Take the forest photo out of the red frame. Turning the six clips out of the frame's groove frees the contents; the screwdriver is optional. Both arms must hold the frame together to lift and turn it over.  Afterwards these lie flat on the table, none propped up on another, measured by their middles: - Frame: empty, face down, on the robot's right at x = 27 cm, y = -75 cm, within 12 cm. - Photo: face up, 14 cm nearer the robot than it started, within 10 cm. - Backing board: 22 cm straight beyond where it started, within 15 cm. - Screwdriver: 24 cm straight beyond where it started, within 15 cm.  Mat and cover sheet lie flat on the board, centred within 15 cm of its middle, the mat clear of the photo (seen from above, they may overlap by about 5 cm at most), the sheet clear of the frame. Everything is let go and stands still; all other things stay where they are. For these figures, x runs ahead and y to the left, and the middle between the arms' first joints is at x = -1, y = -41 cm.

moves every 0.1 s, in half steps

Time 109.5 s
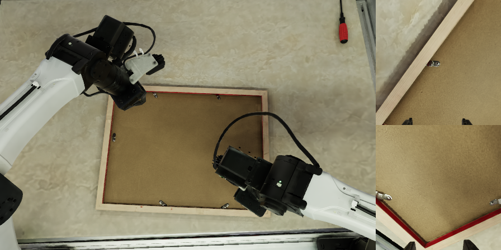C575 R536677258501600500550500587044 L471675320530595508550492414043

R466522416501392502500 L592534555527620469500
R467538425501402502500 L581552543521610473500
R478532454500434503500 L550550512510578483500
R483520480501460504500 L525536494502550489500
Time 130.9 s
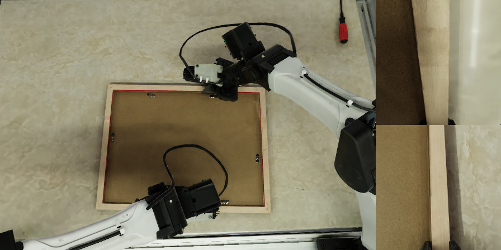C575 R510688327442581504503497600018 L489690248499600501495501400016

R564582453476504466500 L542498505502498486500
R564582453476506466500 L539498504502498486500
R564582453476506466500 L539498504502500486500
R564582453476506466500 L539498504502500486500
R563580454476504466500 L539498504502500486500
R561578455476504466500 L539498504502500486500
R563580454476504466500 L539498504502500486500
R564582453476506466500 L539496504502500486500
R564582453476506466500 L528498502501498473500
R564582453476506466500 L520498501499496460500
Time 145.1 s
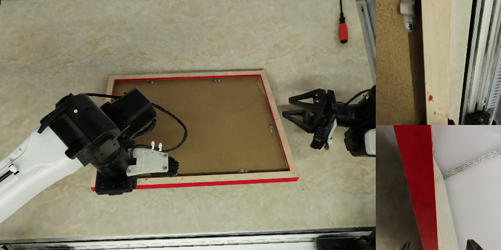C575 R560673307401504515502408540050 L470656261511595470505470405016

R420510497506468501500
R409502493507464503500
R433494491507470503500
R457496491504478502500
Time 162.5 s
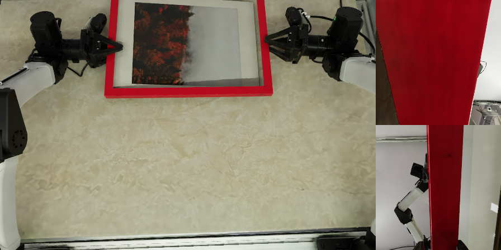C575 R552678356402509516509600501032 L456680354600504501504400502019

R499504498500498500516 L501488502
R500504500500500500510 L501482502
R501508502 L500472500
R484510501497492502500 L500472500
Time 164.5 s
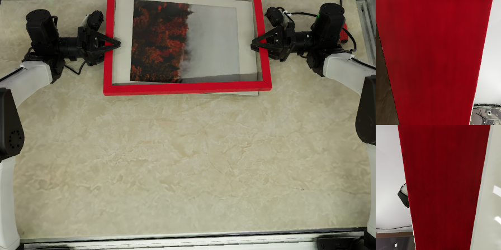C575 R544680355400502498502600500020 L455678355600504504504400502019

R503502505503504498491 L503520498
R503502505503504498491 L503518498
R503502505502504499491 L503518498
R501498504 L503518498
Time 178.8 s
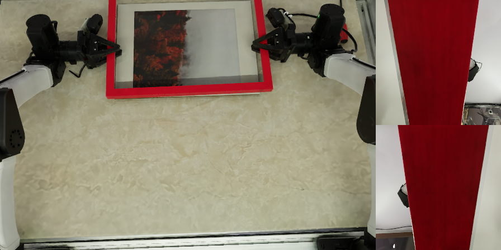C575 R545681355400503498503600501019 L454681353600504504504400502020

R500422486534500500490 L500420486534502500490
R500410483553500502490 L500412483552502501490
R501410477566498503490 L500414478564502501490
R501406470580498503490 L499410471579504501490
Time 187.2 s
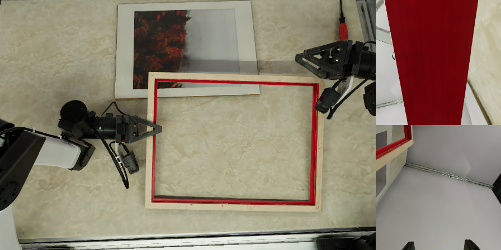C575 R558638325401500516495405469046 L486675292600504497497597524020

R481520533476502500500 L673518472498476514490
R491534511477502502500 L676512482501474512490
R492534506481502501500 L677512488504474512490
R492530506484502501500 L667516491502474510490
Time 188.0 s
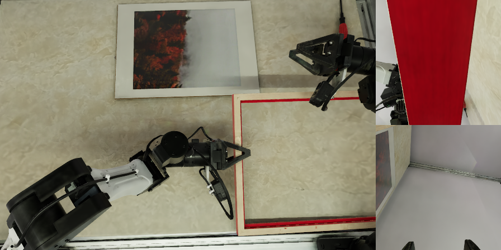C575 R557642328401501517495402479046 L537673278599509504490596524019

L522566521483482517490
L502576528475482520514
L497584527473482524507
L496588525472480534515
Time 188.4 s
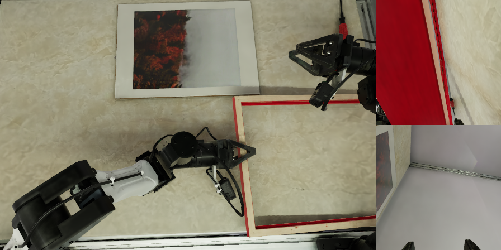C575 R557642328402501517495402480046 L539677280598516508483597515030

L494584519474482543506
R471502511473506499470 L493576515476484549506
R442504521443512498470 L490564514478484552500
R415510528418520494481 L485542510487488558500
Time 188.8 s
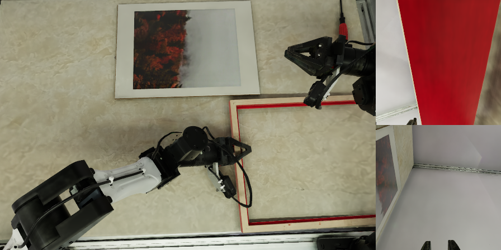C575 R551644329402504519495400493017 L537687283592538511461592500035

R404506530407526492500 L485522506495492562500
R409508527404532484500 L480512502498496567500
R417510521401536481500 L472518498502500572500
R423514515403540473500 L461528493499502569506
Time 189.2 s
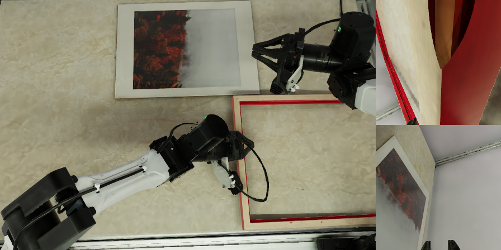C575 R534648333405521524490408538017 L538684285579560513440580497036

R424518507404542467500 L452538487497504566506
R427528497406544460500 L445540485495506559500
R430540490409546454500 L448536485496506557500
R437564483411548445500 L438506485497506544500
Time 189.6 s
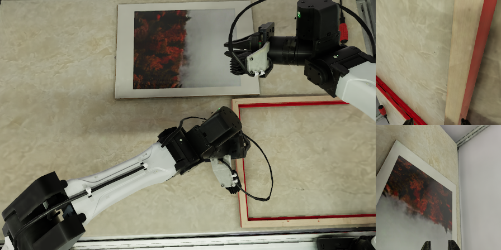C575 R519648335415545527486432572017 L534683285564575512424565496041

R443588478412552437500 L424482482497506534500
R454600466418554428500 L392482478474466526500
R463598460427556419500 L375470482453426516500
R471592452446544433500 L363478489437390507500
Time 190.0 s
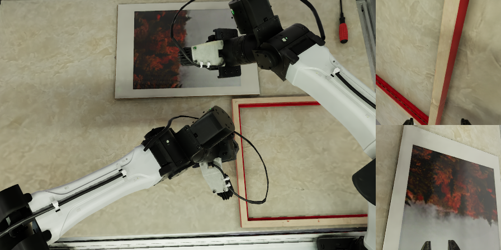C575 R503659334439576523489463592017 L523674281558581513422559479041

R479590446461534447500 L360492498427368504500
R494594436472522463500 L354516497423356502500
R484578450485516479500 L355528494421352499500
R490542475494510492500 L392534495441390502500
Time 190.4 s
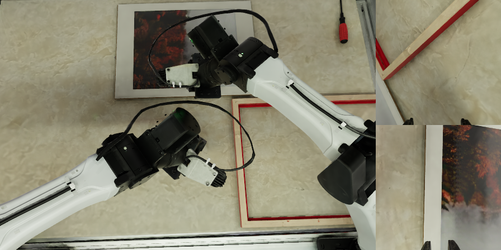C575 R499675324458589515492480598017 L505669281551584520457545422041

R491516494500506500500 L431534499462428505500
R492492510505504504500 L465534502479462508500
R494486512506502505500 L473542497486480512500
R496488508 L475542496489488512500
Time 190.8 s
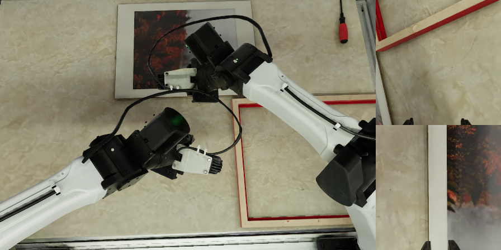C575 R499677324459590516495480598017 L501668282549584523477538410041

R497488507 L477542494492494513500
R496486505 L478540493494496512500
R497486502 L482534495495498511500
R498486501 L490526500496500508500
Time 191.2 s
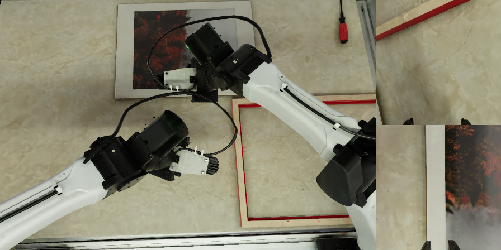C575 R498678324458589517495479598017 L499672281545587522478534409041

R497488500 L497516502
R498486501 L500510503
R497486500
R498486501 L506492501
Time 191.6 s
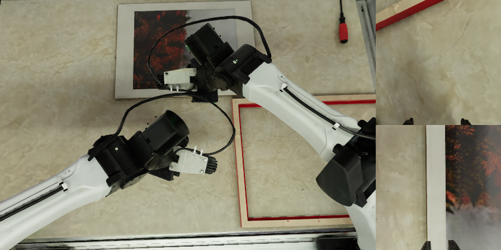C575 R498678324458589517495479598017 L497674281542588520478532408041

R497486500 L506492501
R497486500 L506492501
R497486500 L506492501
R498486501 L506492501
R498488501 L506492501
R498490501 L506492501
R499492498 L506492501
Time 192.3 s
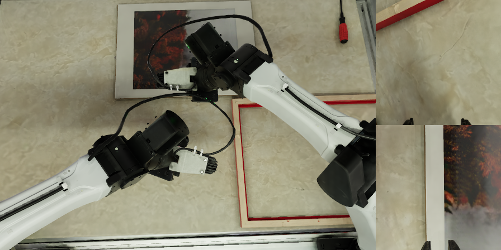C575 R498676324458589517495479598017 L497674281542588520477532408041

R499496498 L506492501
L506492501
L504492502
L504494502
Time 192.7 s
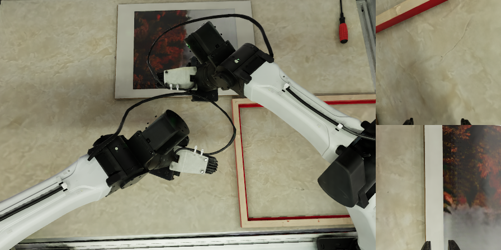C575 R498676324457589518495478598017 L498674281543588521477533408041

L503496500
hold
hold
hold
L473498492485460493490
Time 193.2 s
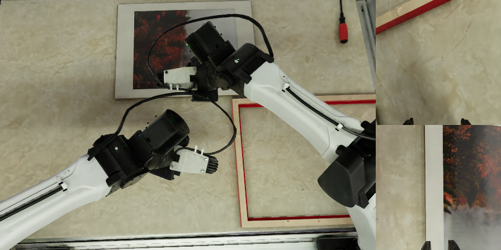C575 R498676324457589517495479598017 L498674281543588521478533408039

L443496488469420487490
L415498484455382480494
L397496489450360477500
L392500500448348475500
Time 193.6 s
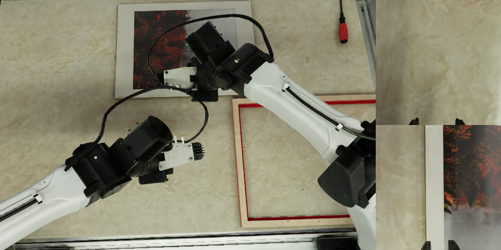C575 R498676324457589517495479598017 L488671279541588524524515404032

L390508503448344475500
R499516496 L390516511447342473500
R501532492 L387522513449342472500
R500548490 L391526525451340471500
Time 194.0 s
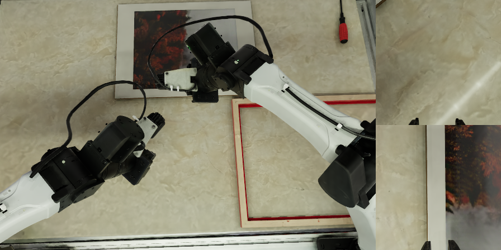C575 R499678323458589516495480598017 L474671282535589530581487443032

R501556492 L395528534452340470500
R494552499 L408532550455340468500
R491548501 L416536558457342467500
R490536502505502504500 L431540565460342467500
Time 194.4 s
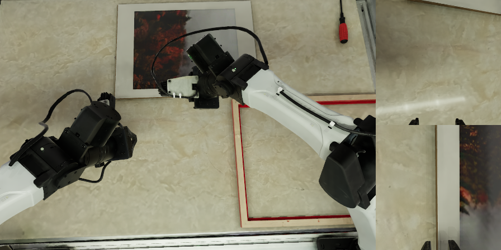C575 R500685322459590516495480598017 L462672290528590534593466514032

R490532502 L447546574462342466500
R492528503 L466540585466342465500
R494530502 L477532589471340462500
R499532498 L479524561480380475500
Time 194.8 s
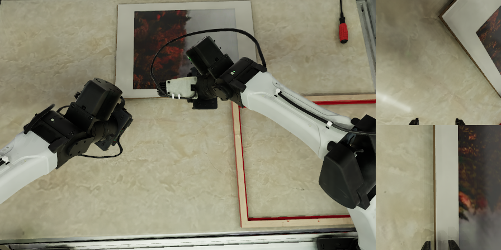C575 R499686323457589518495478597017 L460677303520591535553460574032

R500530497 L476520529486422488500
R500528497 L475518503492456499500
R500526497 L476516497493474505500
R500526497 L476516497496482508500
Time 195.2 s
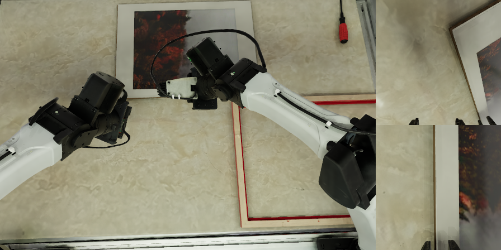C575 R499686323457588518495478597017 L459677305518592536533460585032

R500526497 L478516496496486508500
R502524496 L481514497496490508500
R502520499 L486514498497496507500
R502518499 L491510497
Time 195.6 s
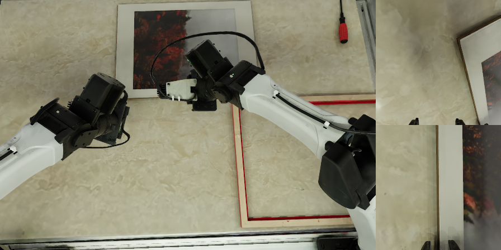C575 R498688322457588518495478597017 L457679305514592536530462587032

R503514500 L494506499
R504514502
R504514499
R504514499
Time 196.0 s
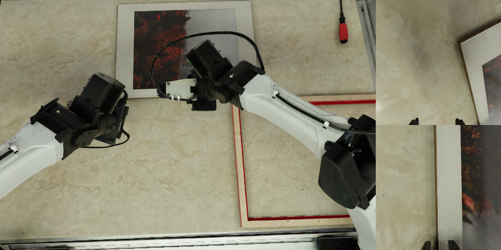C575 R498688323457588518496478597017 L457679305513592536530462588032

R504512499
R502508499
R502504499
hold
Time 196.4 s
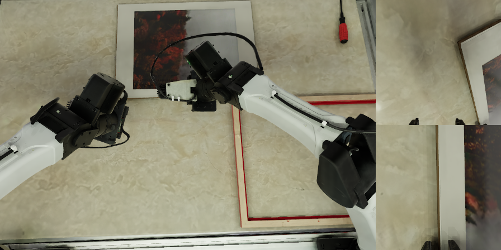C575 R499689322457589518496478598017 L457679305513592536530462588032

hold
R502502499
R502506499
R502506499
R502506499
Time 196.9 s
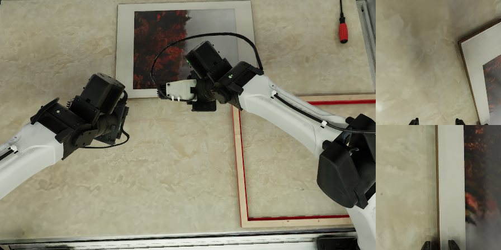C575 R498689323457589518496478597017 L456679305513593536531462587032

R502506499
R502506499
R502504499
R502506499
R502504499
R502504499
R502504499
R502504499
R502504499
R502504499
R502504499
R502504499
R502504499
R502504499
R502504499
R502504499
R502504499
R502504499
R502504499
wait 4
R499500498500500500493
R499494498503498500493
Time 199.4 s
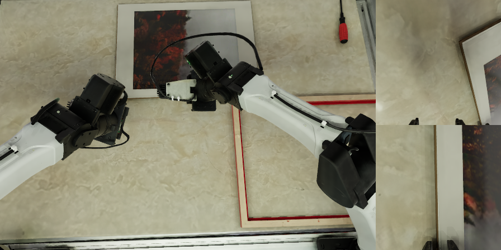C575 R498689323457588519496477597013 L457679305513593535531462587032

R506494505501498502495
R517494510
R516494516
R513494518
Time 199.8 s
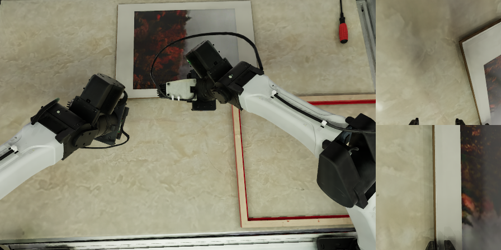C575 R498689323456588519495477597010 L457679305513593535531462587032

R512492524
R512492528
R512490528
R513488530
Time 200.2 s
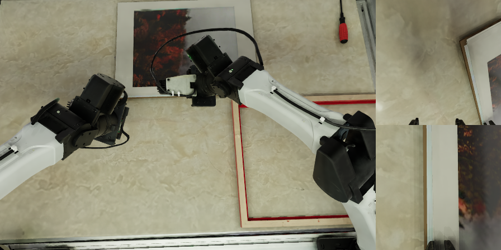C575 R498689326456588518495478597010 L457679305513593535531462587032

R516488530
R516488530
R516488530
R516486530
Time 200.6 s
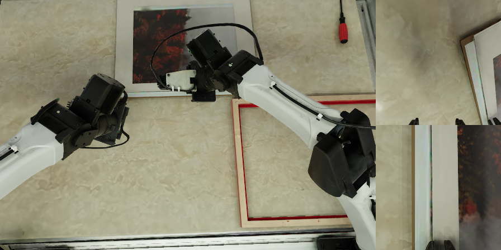C575 R498689329456588517495478597010 L457679305513593535531462587032

R516486526
R516486526
R515484529
R516484526
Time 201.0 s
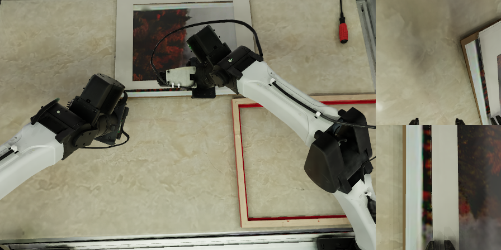C575 R498689331456588517494479598010 L457679305513593535531462587032

R516482523
R516482516
R515482514
R515482514
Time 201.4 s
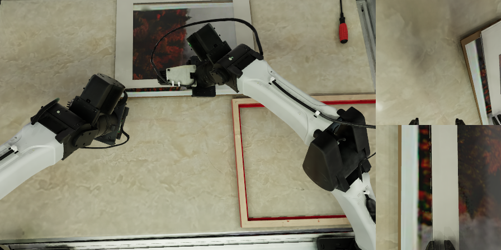C575 R498689332456588517494479598010 L457679305513593535531462587032

R515480514
R515482514
R500500500500500500500
R500500500
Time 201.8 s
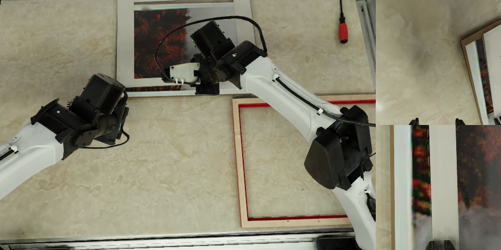C575 R501689333458589517495479598010 L457679305513593535531462587032

R495500496
R492500496
R492500496
R492500496
R492500496
R492500496
R492500496
R493500497
R495500496
R495500496
R494480487
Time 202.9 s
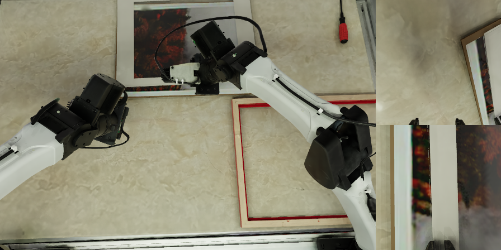C575 R501689333457589517495479598010 L457679305513593535531462587032

R495460479
R503452473518502497524 L510504518500494500487
R510444469537504496524 L518510536500488500487
R514434471553506495517 L526516555500482500491
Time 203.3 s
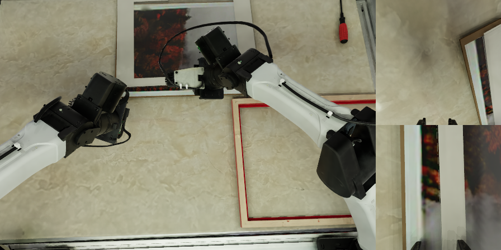C575 R505688329460589523495474596033 L458680307513593535529463588019

R501430480564506497500 L530518564500478500500
R487422499576506503500 L526522562501476502500
R484404516585506509500 L523526557500474503500
R488398518587508510500 L516536547500474503500
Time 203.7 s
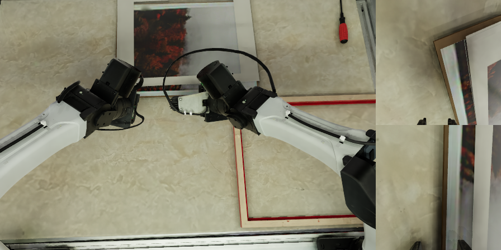C575 R509689321466583544492451587034 L463684316510592537520462590019

R487392519587508510500 L512548538498474504500
R487388519588508511500 L505542521498480504500
R487384516590508513500 L504528517501486502500
R486382512591508515500 L506514513503492500500
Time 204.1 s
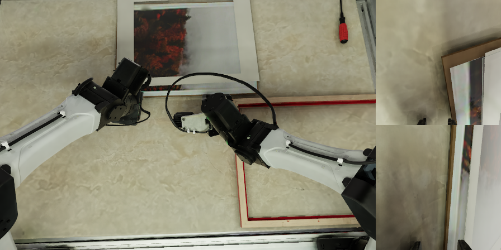C575 R511688318470567567489427567034 L463691318505594534513465593019

R486382508590510517500 L509508513506496498500
R483388504590510517500 L508514511
R482394503591510519500 L506520508
R480404509571510521500 L502522503
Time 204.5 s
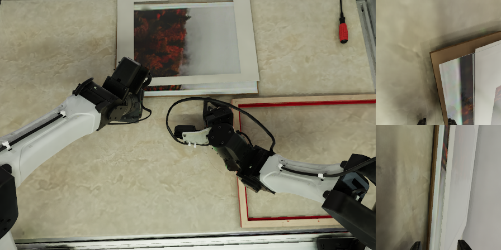C575 R511683314470541586487409539034 L464691320507593537512462592019

R485422513548510520500 L500522500
R487422516531508520500 L499520498
R486422515524506520500 L498518497
R485436510517504517500 L498518497499498506500
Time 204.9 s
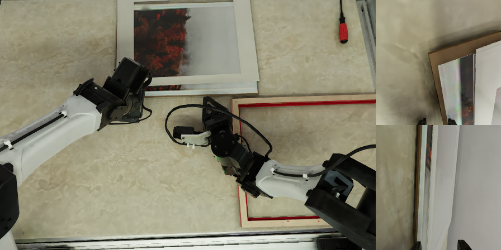C575 R511680315470530591489405528034 L464692320507592537512462592019

R486444508514504517500 L498518497499498506500
R487452506510504515500 L498516497
R489460505508502511500 L497514495
R490468502506500508500 L497514495
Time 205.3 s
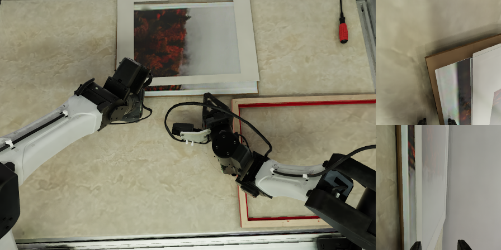C575 R511677316471525593493403524034 L463692321506592539511461591019

R490476500505498507500 L497514492
R493482500 L497514492495500503500
R496486501 L497514492494500502500
R498492501 L497514492494500502500
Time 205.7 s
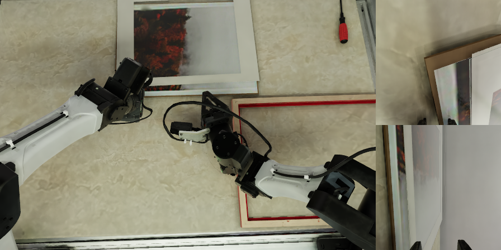C575 R510674316471522593496403522034 L463692321506592539511460591019

L497514492494500502500
L499514491494500502500
R499506498 L497514492494500502500
R499504498 L497514492494500502500
R500506500 L497512492494502502500
R500506500 L499514491494502502500
R500504500 L500512493
R499504498 L500512493
R500504500 L498512494
R500504500 L498512494
